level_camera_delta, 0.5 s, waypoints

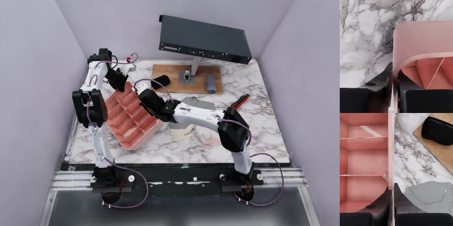R -91 795 498, -39 59 71, 74 -25 62, 3. L -252 825 620, 43 88 22, 60 -10 -79, 2. Camera 936, 0 87 49, 100 0 0

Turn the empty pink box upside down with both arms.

R478424529529477468497 L460435495529474474498
